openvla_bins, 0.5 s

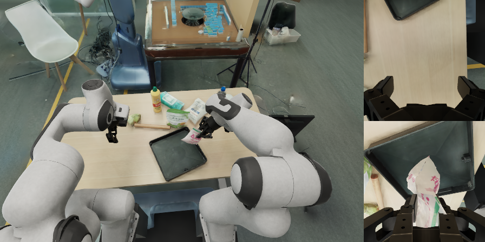R 92 68 1039, -58 50 64, 11 82 -56, 21. L -308 58 923, -2 56 83, -1 83 -56, 85. Camera 1111, 2 -56 -83

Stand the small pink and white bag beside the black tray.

170 129 137 136 187 93 0 128 128 128 128 128 128 255
